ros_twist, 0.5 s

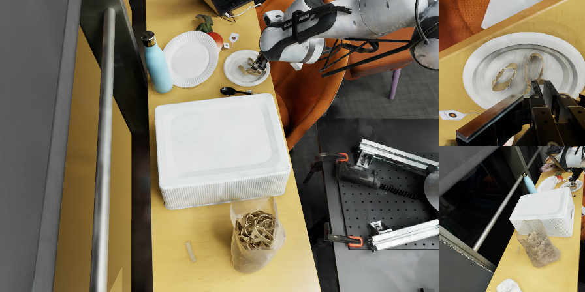R 558 -456 56, 36 -12 -92, 28 96 -2, 11. Camera 656 355 1009, 2 -45 -89, -100 -4 0

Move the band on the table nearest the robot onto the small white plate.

twist: {linear: {x: -0.001, y: 0.001, z: 0.000}, angular: {x: 0.00, y: 0.00, z: 0.01}}
gripper: {position: 0.011}
